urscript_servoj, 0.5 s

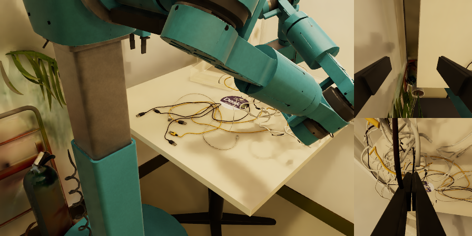R joints 147 -76 33 103 40 -103 1, 519 -255 213, 38 10 -92, -84 46 -30, 1. L joints -117 -87 105 -107 -13 134 -22, 458 424 164, -3 0 -100, 0 -100 0, 72. Camera -332 -653 616, 59 61 -53, 72 -69 0
servoj([2.5572, -1.3235, 0.5729, 1.7924, 0.7028, -1.7941, 0.0216]) # right
rq_move(251) # right
servoj([-2.0502, -1.5252, 1.8399, -1.8735, -0.2313, 2.3459, -0.3839]) # left
rq_move(0) # left

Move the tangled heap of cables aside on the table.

servoj([2.5004, -1.3244, 0.5661, 1.7676, 0.6588, -1.7405, -0.0040]) # right
rq_move(255) # right
servoj([-2.0498, -1.5292, 1.8406, -1.8702, -0.2305, 2.3444, -0.3869]) # left
